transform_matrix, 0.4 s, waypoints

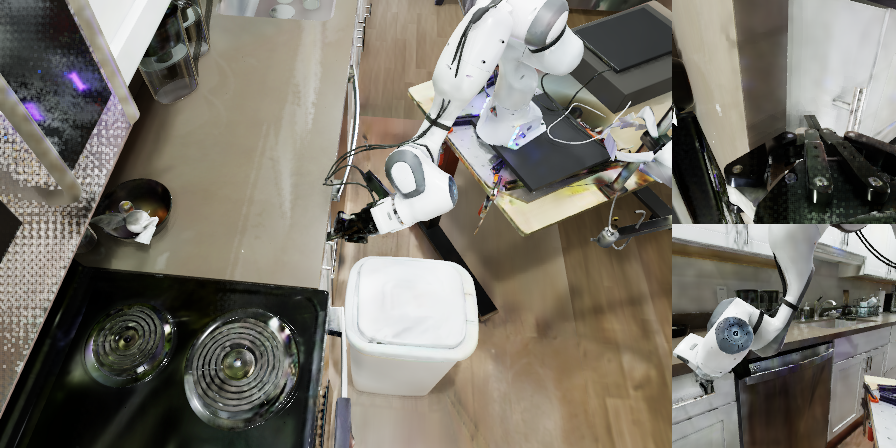R 678 171 -68, 73 -36 -58, -50 30 -82, 0. Camera 946 778 1001, -23 -50 -84, -90 43 0
matrix: -0.462 -0.497 0.734 0.678 -0.886 0.295 -0.357 0.171 -0.039 -0.816 -0.577 -0.068; gripper: 0.000

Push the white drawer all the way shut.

matrix: -0.448 -0.499 0.742 0.683 -0.893 0.292 -0.344 0.175 -0.045 -0.816 -0.576 -0.071
